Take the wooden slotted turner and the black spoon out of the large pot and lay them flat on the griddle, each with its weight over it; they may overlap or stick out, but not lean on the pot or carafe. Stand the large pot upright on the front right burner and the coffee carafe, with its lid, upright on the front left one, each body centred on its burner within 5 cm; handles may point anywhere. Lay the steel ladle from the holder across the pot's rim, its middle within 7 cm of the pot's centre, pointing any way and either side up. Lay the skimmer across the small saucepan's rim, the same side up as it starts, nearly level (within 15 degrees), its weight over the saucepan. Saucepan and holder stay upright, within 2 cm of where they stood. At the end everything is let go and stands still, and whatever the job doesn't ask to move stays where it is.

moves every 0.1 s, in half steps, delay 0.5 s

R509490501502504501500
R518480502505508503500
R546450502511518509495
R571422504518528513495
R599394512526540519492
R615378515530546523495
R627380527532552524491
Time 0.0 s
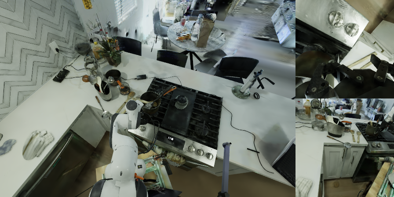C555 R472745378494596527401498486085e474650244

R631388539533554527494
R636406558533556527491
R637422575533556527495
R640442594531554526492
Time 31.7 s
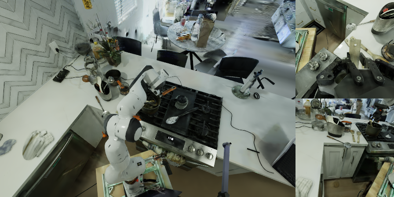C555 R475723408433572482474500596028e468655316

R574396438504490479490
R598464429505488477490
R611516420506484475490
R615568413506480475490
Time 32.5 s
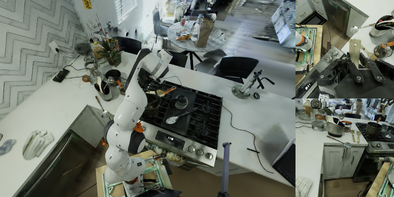C555 R485682395448584486471498596028e473649302

R571646412512478489490
R571646412515478488490
R575644413515480488490
R577644414515480488490
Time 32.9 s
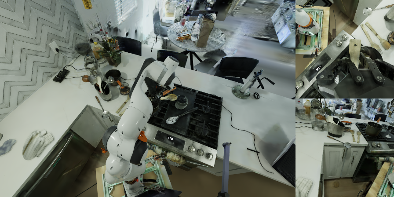C555 R506695383463592486466501594028e476646291

R580644413513482487490
R580642416513482487490
R581642418511482486490
R567632431509484489490
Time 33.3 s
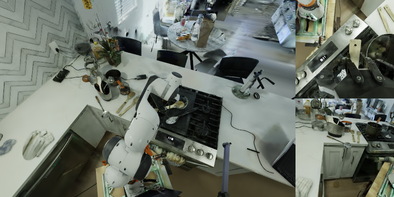C555 R522716372475596487460501592028e479645278

R553620441507486493490
R529600461506488499490
R514586473502492501490
R508566484499494502490
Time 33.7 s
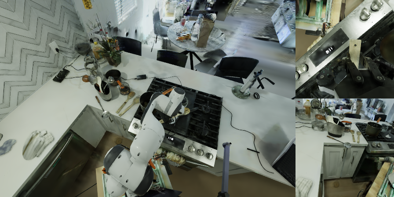C555 R537736361486599491454501589028e481646268

R506554487499494502490
R506542490498494503490
R506538490498496503490
R506528490498496503490
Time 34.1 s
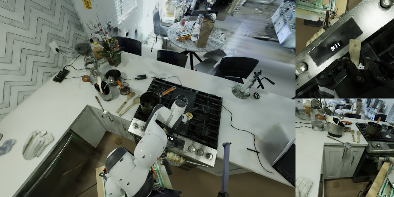C555 R544753354491600496451500587028e482646265

R505522491499496506490
R504516493499496506490
R504514493499496506490
R503512495499496506490
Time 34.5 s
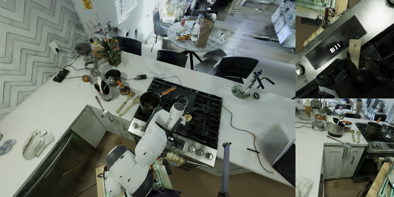C555 R544759353493600496450500587028e482646267

R503512495499498506490
R503510495
R504504498
R504500500
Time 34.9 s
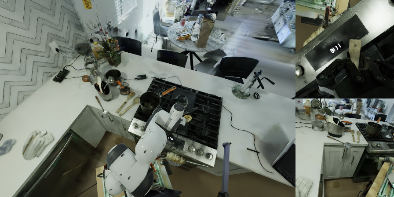C555 R545761353493600495450501586028e482646268

R503496502
R502496501
hold
hold
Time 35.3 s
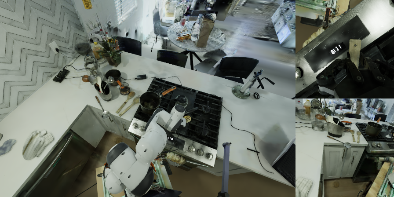C555 R545762352491599495449500586028e482646270

hold
hold
hold
hold
